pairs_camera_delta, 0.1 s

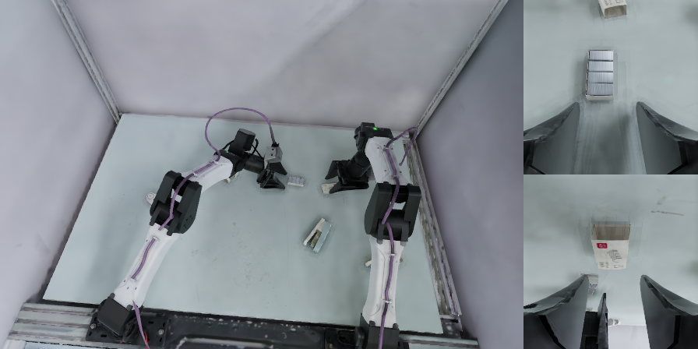R 234 33 1051, -23 54 81, 12 84 -53, 49. L 73 15 1081, 94 29 18, -14 82 -56, 53. Camera 938, 2 -54 -84

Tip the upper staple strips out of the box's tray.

R: grip=+1 | L: position x=+2 y=-15 z=-12 rotation rx=+1.8 ry=+0.8 rz=-1.1 grip=+1
